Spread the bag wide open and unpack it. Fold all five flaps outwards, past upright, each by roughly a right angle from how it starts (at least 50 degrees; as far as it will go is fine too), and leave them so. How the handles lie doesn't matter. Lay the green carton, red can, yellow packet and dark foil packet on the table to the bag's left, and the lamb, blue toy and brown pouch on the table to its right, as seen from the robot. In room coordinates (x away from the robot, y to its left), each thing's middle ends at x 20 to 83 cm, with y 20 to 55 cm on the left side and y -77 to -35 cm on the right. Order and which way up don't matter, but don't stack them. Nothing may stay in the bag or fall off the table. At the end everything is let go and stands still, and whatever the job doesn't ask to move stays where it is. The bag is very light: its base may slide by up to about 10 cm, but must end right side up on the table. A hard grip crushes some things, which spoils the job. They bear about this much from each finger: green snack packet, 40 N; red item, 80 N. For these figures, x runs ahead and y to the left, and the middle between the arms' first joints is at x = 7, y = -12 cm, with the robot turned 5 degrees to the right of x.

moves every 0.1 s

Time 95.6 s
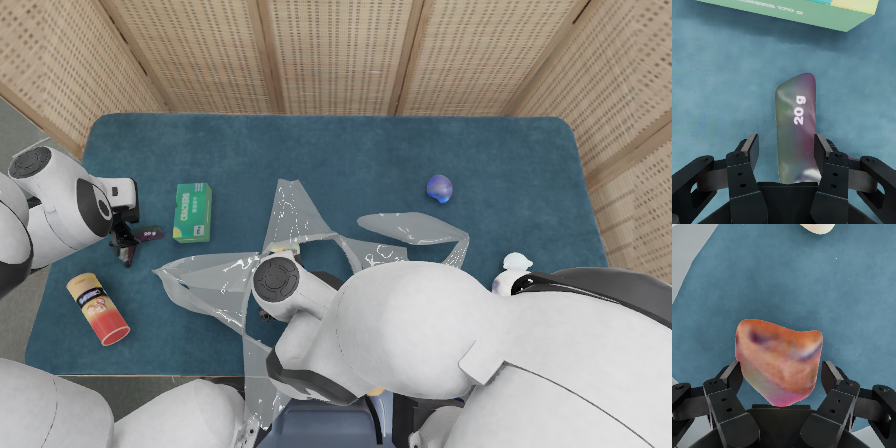C569 R474717276500600499595500532066e531563239 L371718324501600499526499403049e408568260

R495509505500502500460
R496508505499502500460
R497507503499501500460
R498506502499501500460
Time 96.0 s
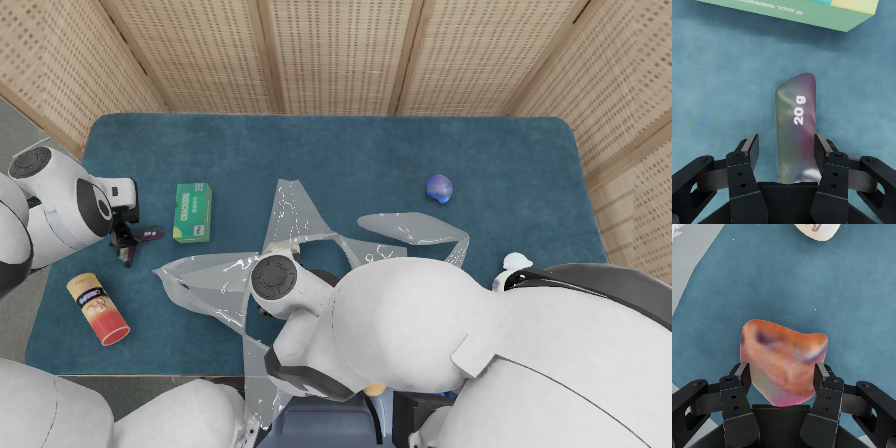C569 R473717277500600500595500531053e530564240 L371718324501600499526499403049e408568260

R499506500499501500460
R500506500
R500506500
R500506500
R500506500
R500506500
R500506500
R500506499
R500506499
R500506499
R500506499
R500506499
R500506499
R500491499
R500476499
R501461499
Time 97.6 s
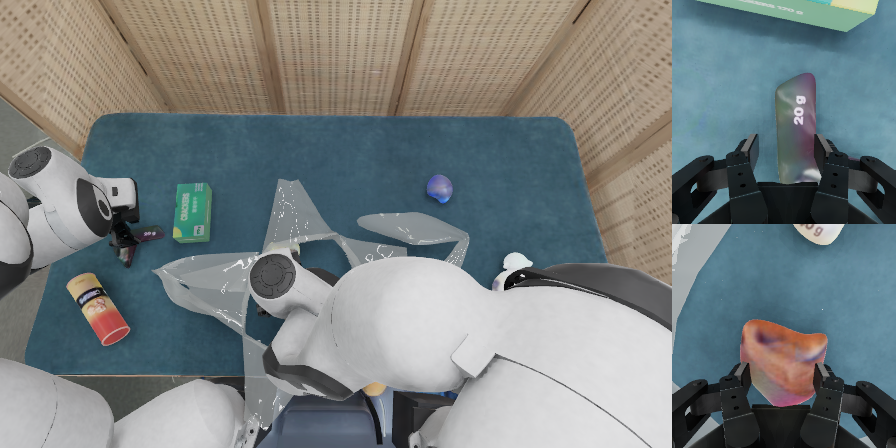C569 R472716278499600500595501530053e531564239 L371718324501600499526499403049e408568260

R503459499
R506450499
R508445498
R510442496
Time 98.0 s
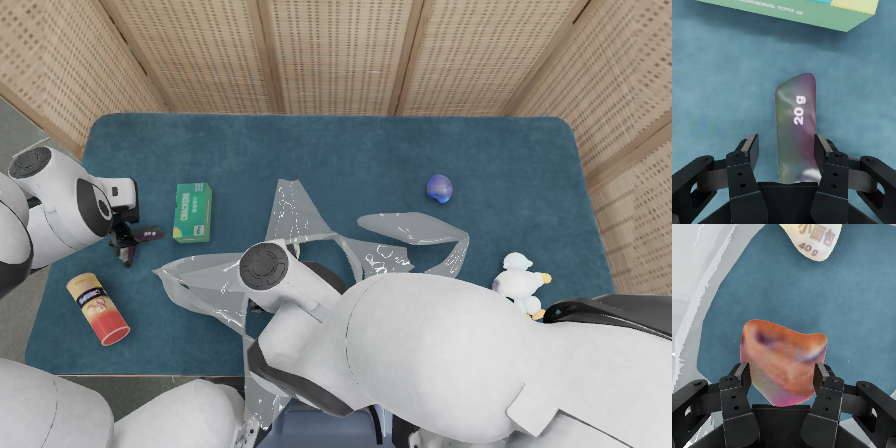C569 R470705279499600500596501529053e536559232 L371718324501600499526499403049e408568260

R510450495
R513449496
R515449496
R516446496
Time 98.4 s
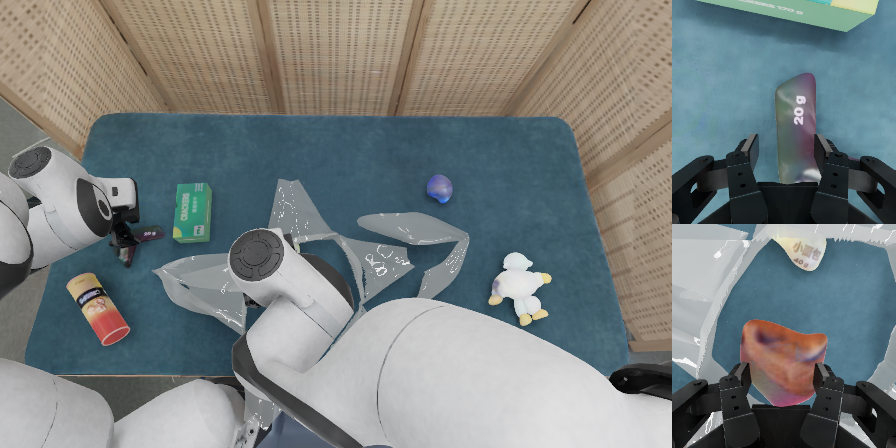C569 R471692279500600500596500529053e542555223 L371718324501600499526499403049e408568260

R515454496
R523458501499500499490
R531463506499502499490
R539465510498504500490
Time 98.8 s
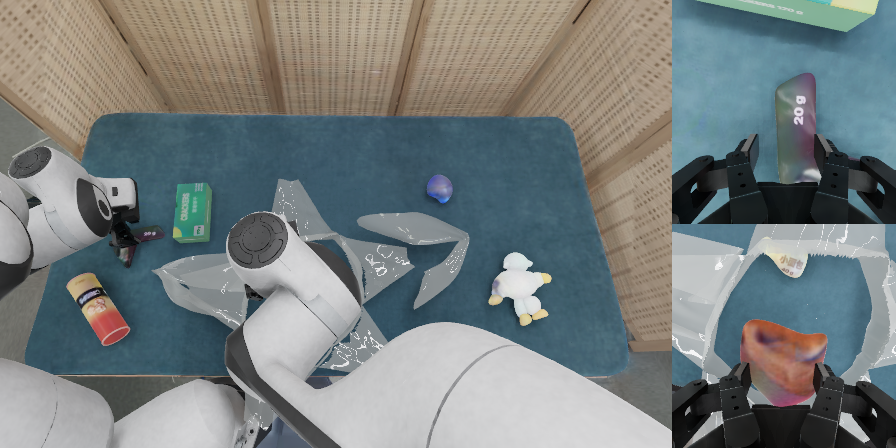C569 R475681282500600501596499527053e547553215 L371718324501600499526499403049e408568260

R545474513498505500490 L500485500
R548482513498505500490 L500470500
R549489512498505500490 L500456500
R541494505498504500490 L500456500
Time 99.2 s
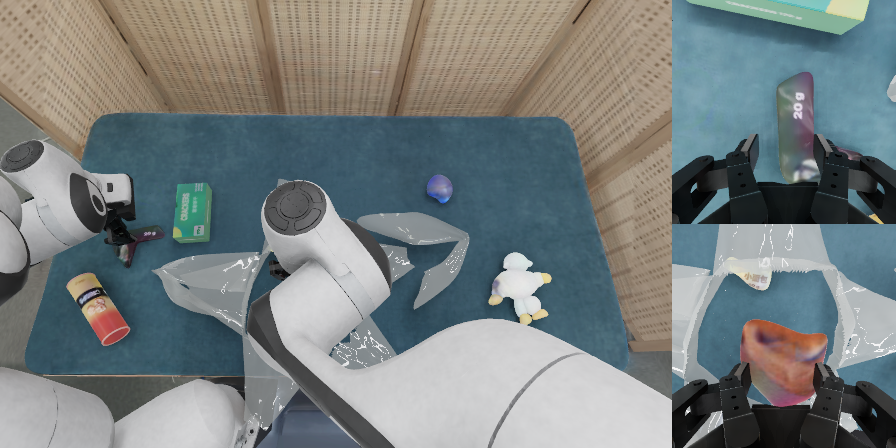C569 R486677289501600501598499520053e551553211 L370713325501600498526498403049e410566257

R540495505498504501490 L503452499
R541495505498504501490 L506452497
R544495508498504501490 L508450496
R538494505498503501490 L508458496
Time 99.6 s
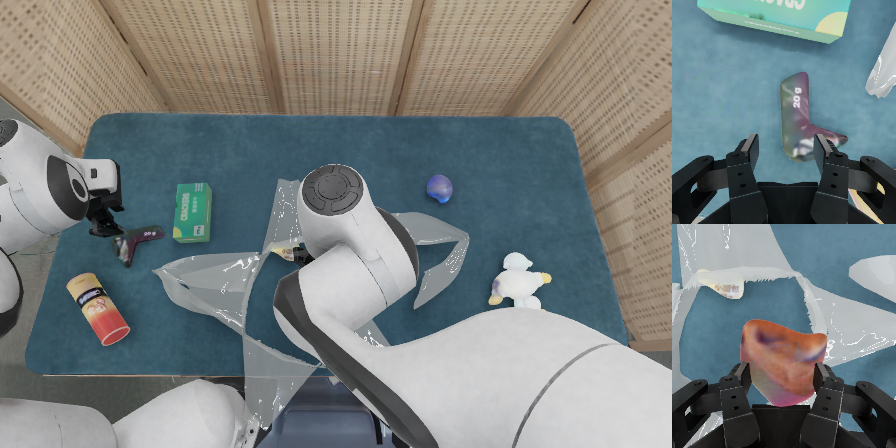C569 R496677294501600500599499513053e553552210 L370699325501600499526498403049e415560249

R539495507498504501490 L516460494501502501500
R541495508499504500490 L523461492501504501500
R545495510499505500490 L530460491500506501500
R537495505 L524469491500504501500
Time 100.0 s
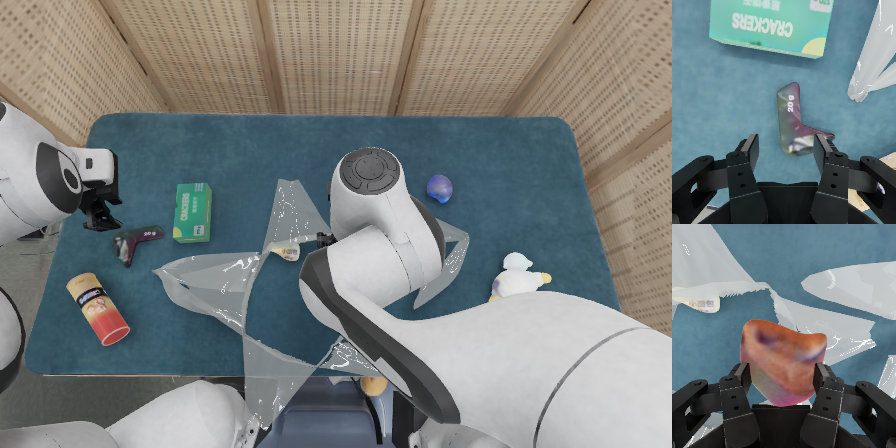C569 R506677300500600500600500506053e555552211 L376689325500600499522499402049e421557241

R539495506499503500490 L529475490501508502500
R540495507499503500490 L535481488501511502500
R545495510499504500490 L542485486501514503500
R549495513499504500490 L547488486501515503500
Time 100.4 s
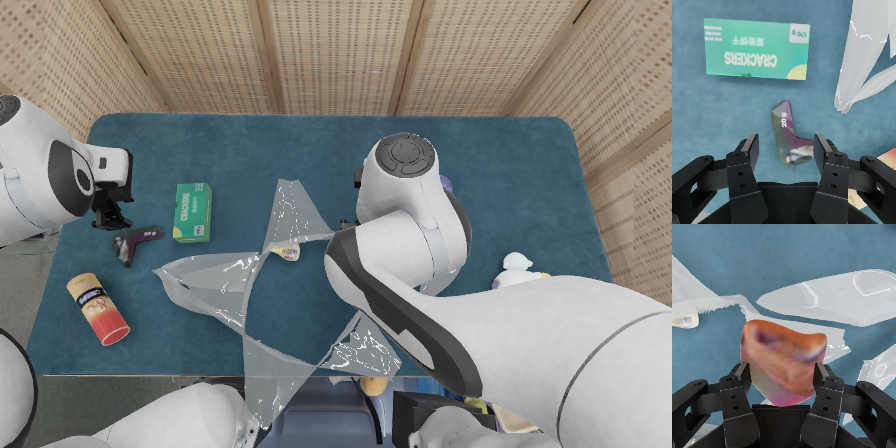C569 R516677305500600500600500500053e556552211 L386684323499600500511500401049e427554234

R550495514499505500490 L549491485501515504500
R548495515499505500490 L547493485501515504500
R546495516499505500490 L546495486501515504500
R545496518499504500490 L545496487502515504500
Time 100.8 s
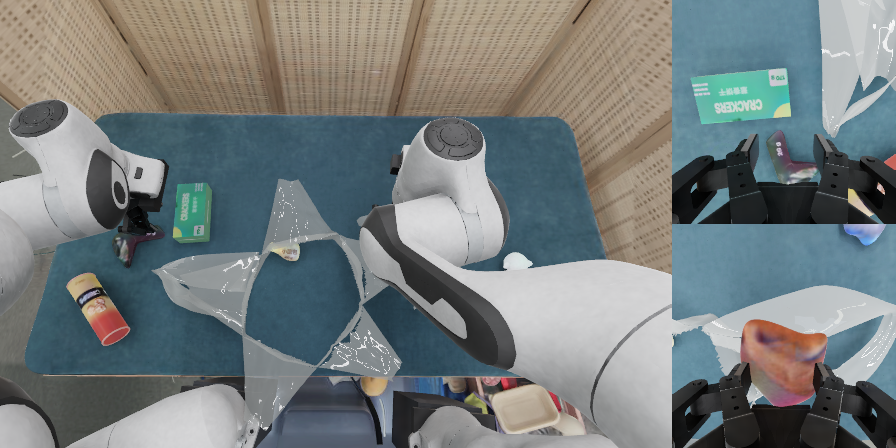C569 R531676311500600500600500491053e557552212 L401683320497600499496499400049e433553227

R544497519499504500490 L544496488503514504500
R544499520498504500490 L544497489503514504500
R544500521498505500490 L545497489504514504500
R543500522498505500490 L545497490504514504500
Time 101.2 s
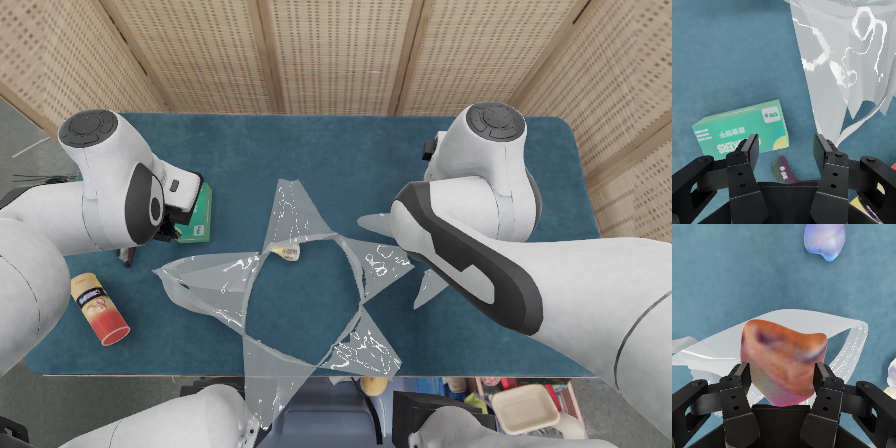C569 R544676318500600501599501483053e558553216 L416683317494600500481499402049e437552221

R543500522498505500490 L545497490504514504500
R543500522498504500490 L545497490504514504500
R543500522497504500490 L545497491504514503500
R543499522497504500490 L545497491504514503500
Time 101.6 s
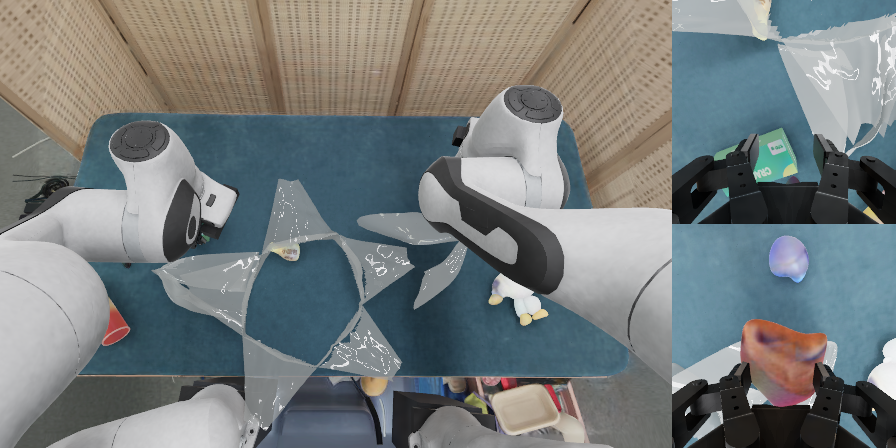C569 R555676324500600501597500476053e559553221 L428683314492600501468499405049e440553216

R543499522497505500490 L545497492504514503500
R542499522497505500490 L545497492504513503500
R542499521497505501490 L545497492504513503500
R542499521497505501490 L546498493504513503500
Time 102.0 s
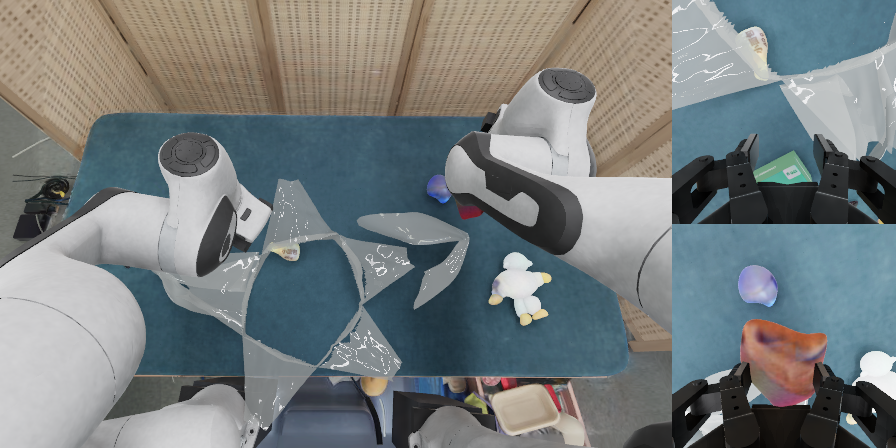C569 R570676332501600501595499467053e560555228 L445682311490599504453498412049e442553211

R542500522497505502490 L545498493504513502500
R540504522498505502490 L546499493504513502500
R539508522498506503490 L546500493504513502500
R536511522498507503490 L546501493504512502500
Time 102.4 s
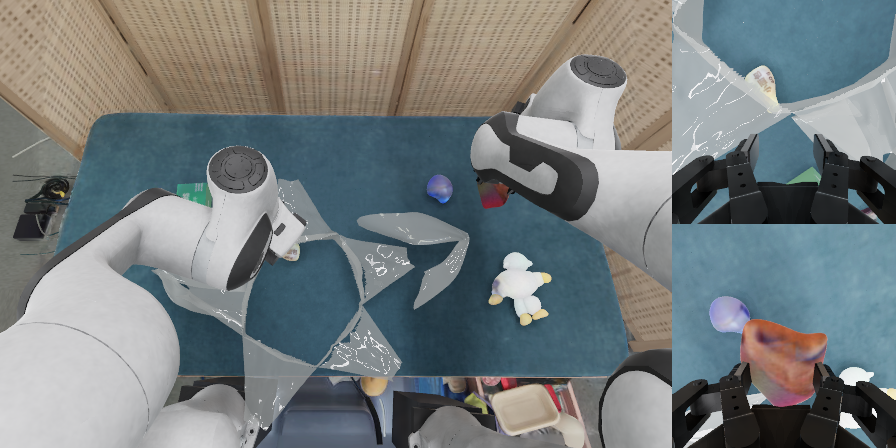C569 R584678339503600501591498460053e562557236 L459682308488599506439498420049e444553209

R531520521498506504490 L542510494504511502500
R528527520498504504490 L539519496503509502500
R524532519499503504490 L535527497503508501500
R518539516500501504490 L524533500502505501500
